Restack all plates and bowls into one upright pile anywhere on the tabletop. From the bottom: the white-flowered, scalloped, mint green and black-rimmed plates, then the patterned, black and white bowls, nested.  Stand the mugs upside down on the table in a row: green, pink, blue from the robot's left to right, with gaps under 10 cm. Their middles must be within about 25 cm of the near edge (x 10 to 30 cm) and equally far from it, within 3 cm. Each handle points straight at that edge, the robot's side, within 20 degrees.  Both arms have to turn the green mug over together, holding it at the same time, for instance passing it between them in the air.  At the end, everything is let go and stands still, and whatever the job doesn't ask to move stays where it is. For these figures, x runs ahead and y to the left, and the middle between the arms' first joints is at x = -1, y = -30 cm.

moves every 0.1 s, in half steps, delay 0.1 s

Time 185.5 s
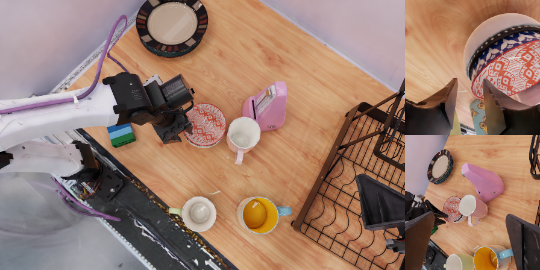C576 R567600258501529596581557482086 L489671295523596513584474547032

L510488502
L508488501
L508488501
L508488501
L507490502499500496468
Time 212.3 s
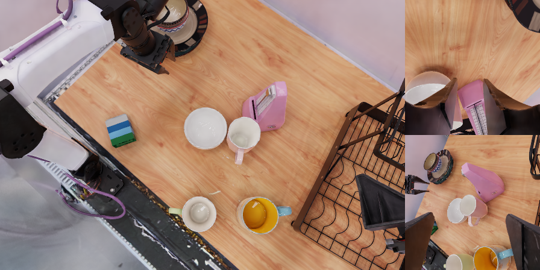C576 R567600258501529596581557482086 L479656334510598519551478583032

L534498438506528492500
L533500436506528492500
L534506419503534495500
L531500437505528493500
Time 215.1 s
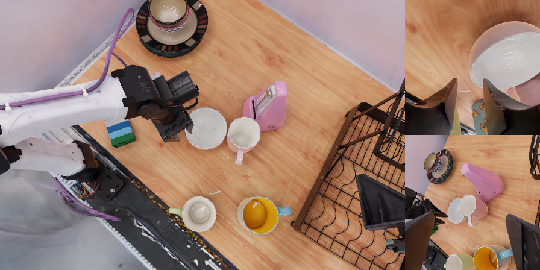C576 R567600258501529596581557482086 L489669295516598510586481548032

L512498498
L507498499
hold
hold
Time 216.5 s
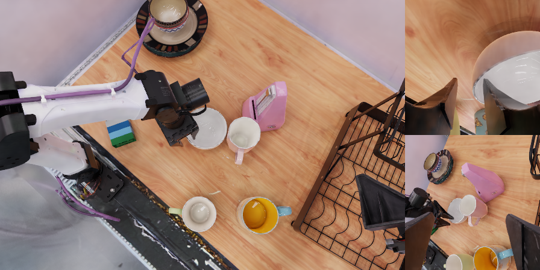C576 R567600258501529596581557482086 L490677293508600504587490549032

L511490507
L511490507
L511490507502500499468
L508492506502500499468
L503496503500500500479
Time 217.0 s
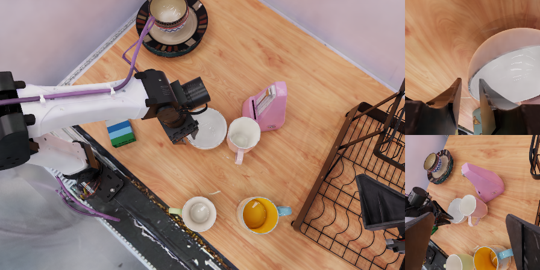C576 R567600258501529596581557482086 L491676294510599505587489549003

hold
hold
hold
L499482498
L499462498502500499498
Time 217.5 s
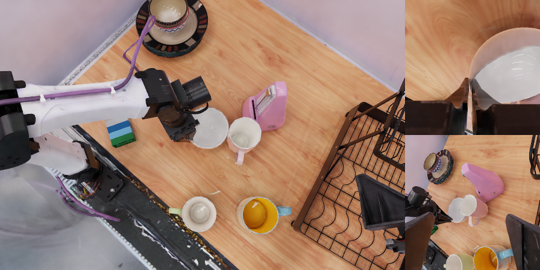C576 R567600258501529596581557482086 L491676294510599505587489549003

L500442500
L501428502503500495498
L501442502503500495498
L497458500503500495498
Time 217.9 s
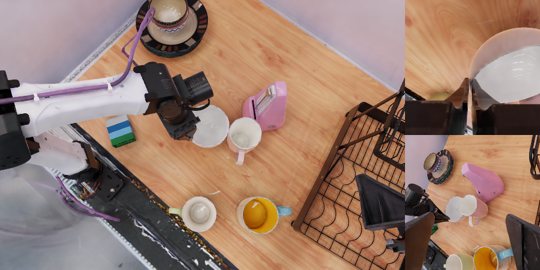C576 R567600258501529596581557482086 L492669294509600505587490549003

L496474498503500495498
L497482500503500495498
L501482502504500492498
L503480500504500492498
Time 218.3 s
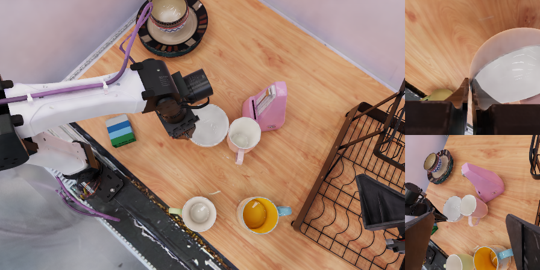C576 R567600258501529596581557482086 L491668294508600505587491549003

L503482500504500492498
L501490502
hold
hold
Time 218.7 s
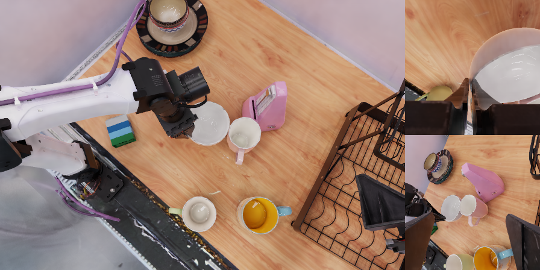C576 R567600258501529596581557482086 L491666294512599506586487549003

L501504502
L501504502
L500504500
L500504500
L500504500
L500504500
L500504500
L500504500
L500504500
L500504500
L500504500
L500504500
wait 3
L493492526501490502498
L490478553503482500498
L485464575504474499498
L485452591505470496498
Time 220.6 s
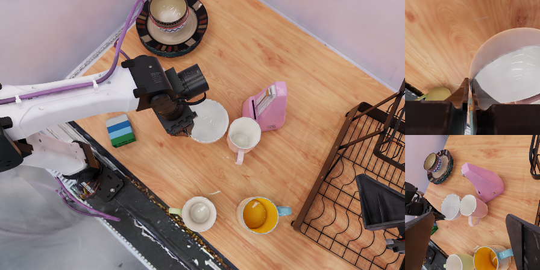C576 R567600258501529596581557482086 L490665299511599507583487554003

L485446588505472496498
L481448583504472499498
L477452582504474502498
L476452580504474502498
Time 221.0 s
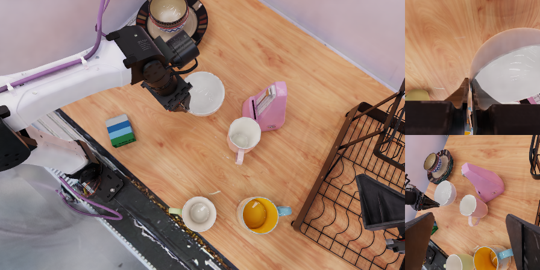C576 R567600258501529596581557482086 L489659313513599511572483567003

L473452583504472502498
L472454586506472501498
L474456584506472501498
L472458586506470501498
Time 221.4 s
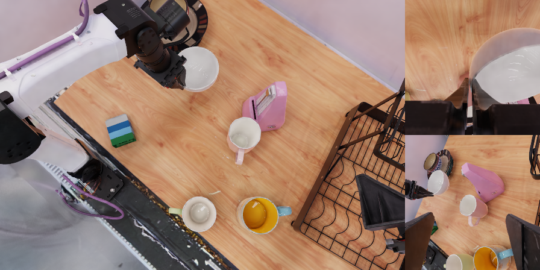C576 R567600258501529596581557482086 L486653326512598515562481576003

L474460587506468501498
L474462587506468501498
L473464590506466501498
L472466591506464501498
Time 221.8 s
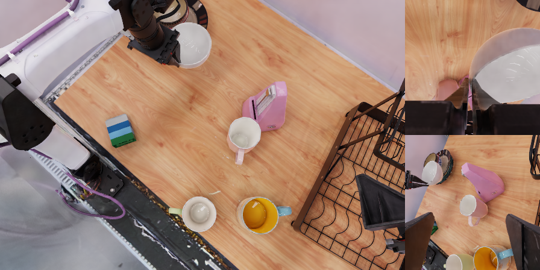C576 R567600258501529596581557482086 L483649340510598518550479584003

L472466591506464501498
L470468592506464501498
L470470592506464501498
L469472591506464501498
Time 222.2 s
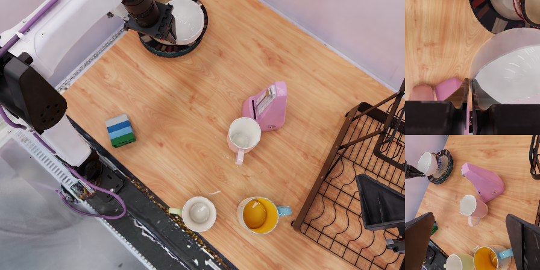C576 R567600258501529596581557482086 L481647354508597521535477591003

L469476591506462501498
L469480588503464500498
L470484580501466502498
L475486552501476502498
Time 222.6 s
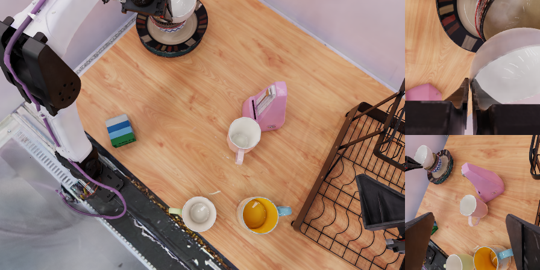C576 R567600258501529596581557482086 L478646369506597523519476595003

L477502529495482504498
L482512513493488504498
L485516513490490503498
L486512514494490502498
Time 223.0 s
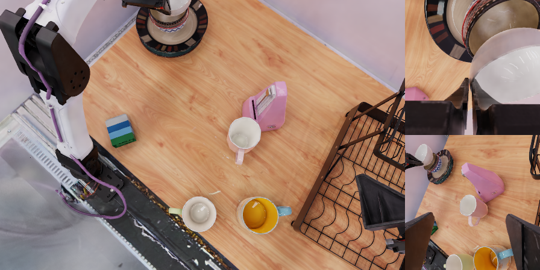C576 R567600258501529596581557482086 L477649372503598520514480597003

L488508510493492501498
L490500506496494501498
L493498504494496499498
L491502502494496499498
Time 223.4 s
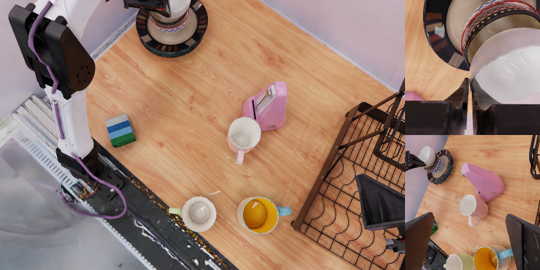C576 R567600258501529596581557482086 L476653374501599517512483598003

L490504501494496499498
L492508499493498501498
L493508498493498501498
L493508498493498501498
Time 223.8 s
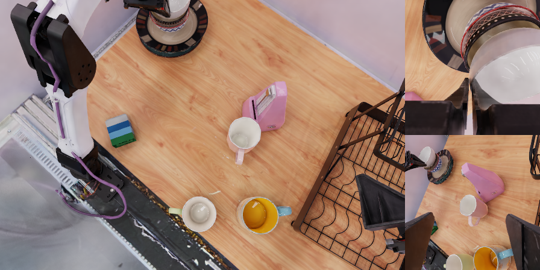C576 R567600258501529596581557482086 L476654374501599516512484598003

L493502498
L494496499
L496496498
L496496498
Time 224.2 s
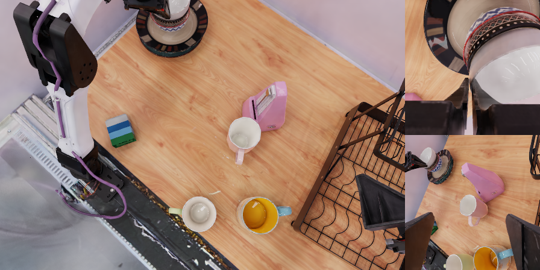C576 R567600258501529596581557482086 L475655374500599514512486598003

L496496498
L496496498499498498518
L498496501500500500518
L500496500502500499516
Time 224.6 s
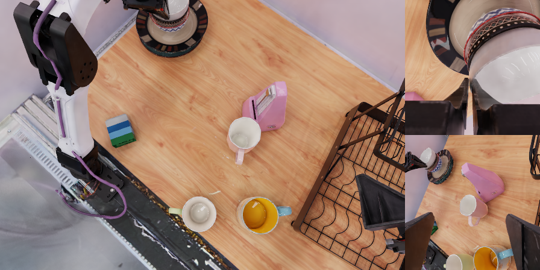C576 R567600258501529596581557482086 L475655374501599513511487599019

hold
L497504497
L497504497
L497504497
L496504495
L496504495
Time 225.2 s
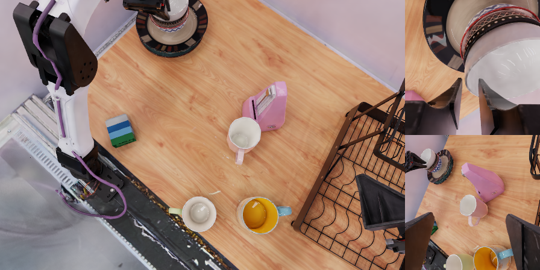C576 R567600258501529596581557482086 L475654375502599514511486598020

L496502495
L497496500
L497494500
L497494500
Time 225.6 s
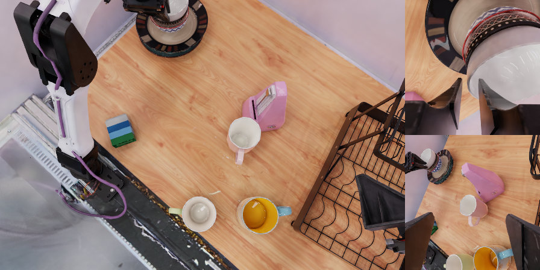C576 R567600258501529596581557482086 L475655374501599513511487599020

L499494498
L500494500
L502494499
L502494499
L502494499
L502494499
L502496499
L502496499
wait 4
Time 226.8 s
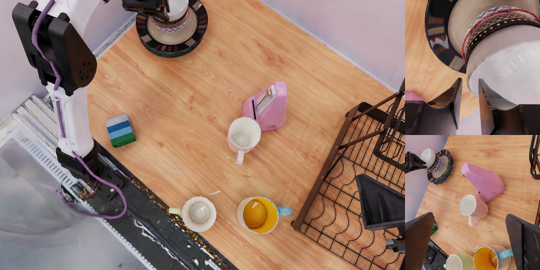C576 R567600258501529596581557482086 L475654374501599513511487599020

hold
R480518514494492492460 L500478497501500502500
R459536529488484486460 L499454493504500502500
R462536529488486486460 L499454493
R457550536483484483488 L498444491514500498500
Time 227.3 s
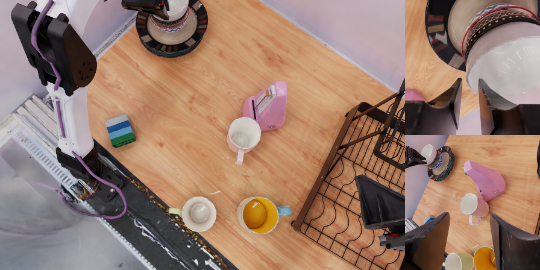C576 R563601259496530595583554486046 L475651374502599515511485598020

R463562536479486478492 L494444487523500499500
R460566536476484478500 L496442485528500500500
R452570540475482476500 L500442479532506494527
R457568539475482474500 L508452472534514490527
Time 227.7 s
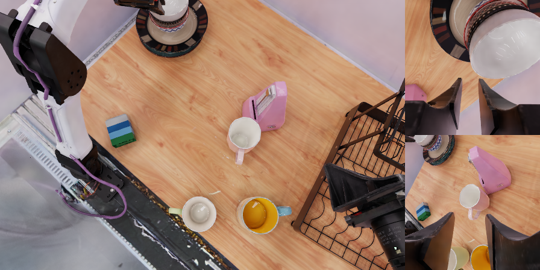C576 R554608265489538592588547491036 L473643371504597523511477597023

R458558537480484473500 L510470471528518490520
R454554538481482471500 L513474466527524488500
R455550540483480470500 L519470463528530484500
R460542539484482472500 L519478461524532485500
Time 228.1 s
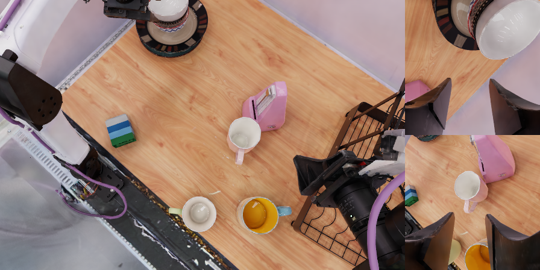C576 R544619272483550585593536498036 L472636362510593535515464592047

R456546542484480472500 L522474455524534482500
R455550540481480471500 L524470454526536481500
R458546537483482473500 L525478455521536482500
R454548538481480471500 L526476453521536482500
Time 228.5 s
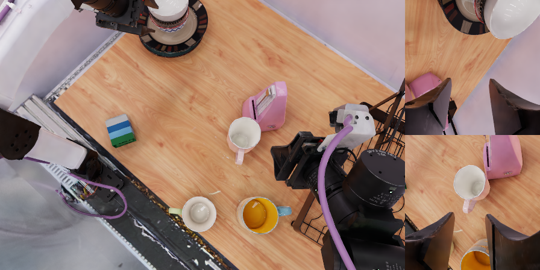C576 R536627278479560578596526506036 L471632353522588542524453585047

R454550538481480471500 L527472451523538481500
R457546536484480472500 L524478454520536483500
R453550537483478473500 L525474448521538482500
R454554536481478471500 L525472448523538481500
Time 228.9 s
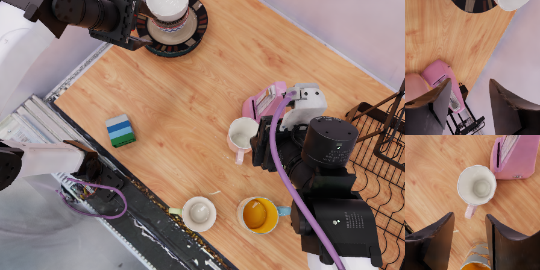C576 R528635284478568570598516515036 L472627343535581546531443577047

R456548534483480473500 L523478452521536482500
R454554533481478471500 L523476450521536482500
R455558530480478473500 L521472451521538482500
R459554529483480473500 L521476454520536483500
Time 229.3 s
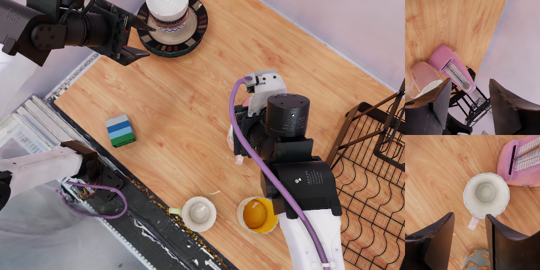C576 R520643291478576561596507525036 L472624333548574547536434566047

R473566517485486479500 L521472444523538481500
R487574503489490483500 L520468436525542479500
R499558496493496488500 L519474451521536482500
R503542497496498493500 L519468448523538481500
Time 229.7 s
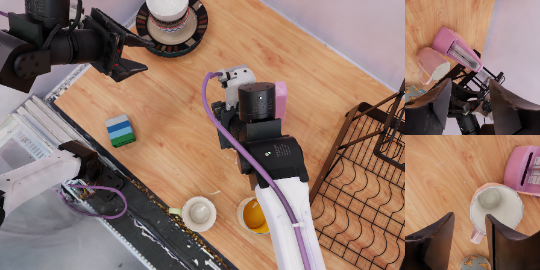C576 R516652293480581555595503531036 L473619322562564545539425553047

R500524500499498493500 L519468445523538481500
R498514504501498494500 L517478457517532483500
R498514501501498494500 L515470449521536482500
R499516498498498494500 L515466443523538481500
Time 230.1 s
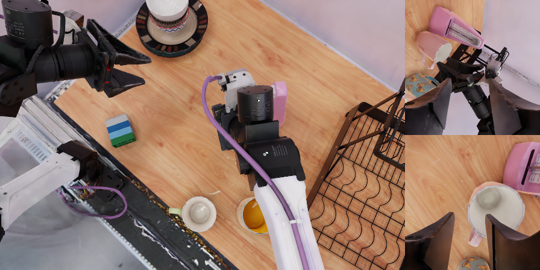C576 R516653293480581556595502531036 L473615312572555542539417540047

R497516497498498494500 L515474456520534483500
R497514497 L516472447520536481500
R497512497 L515466440522540479500
R502510499 L516472453520534483500
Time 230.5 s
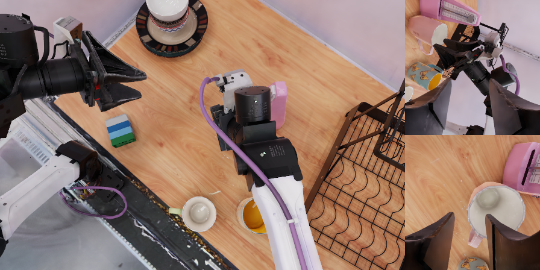C576 R516654293482581555595500532036 L473611302582545536537411527047

R502506499 L515468446521536482500
L514466439523538481500
L513472450520534483500
L513464440523538481500
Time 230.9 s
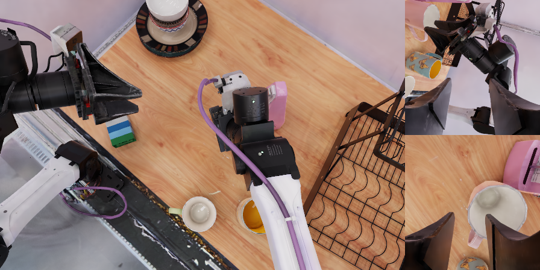C576 R516655293482582555595499532036 L473607293589535528533406514047

L513462434523542481500
L515468446520536483500
L512466443521536482500
L511470451520532483500
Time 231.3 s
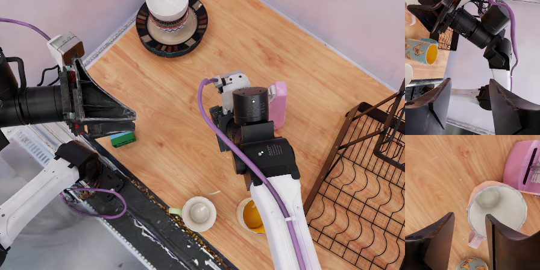C576 R516655293482582555595499532036 L473603283595527518527404501047

L511470454520530483500
L512472464516526484500
L512474474513522487500
L514476483509516489500
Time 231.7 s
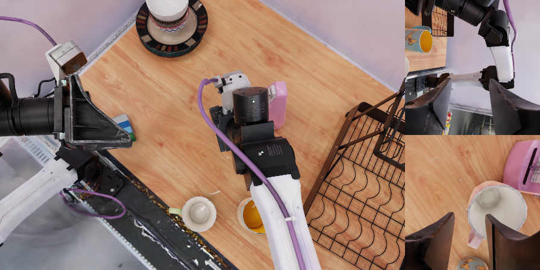C576 R516655293482582555595499532036 L473600275598520507520403491047

L514478486509514489500
L514480488508512491500
L513482497508508491500
L516482500508506494500
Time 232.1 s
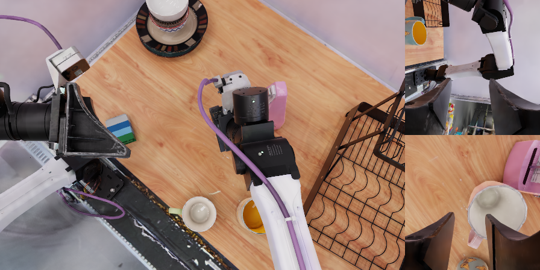C576 R516655293482582555595499532036 L473599270599516500516402487047

L514482498509506492500
L514482498508506494500
L515484506506502492500
L516486513505500493500
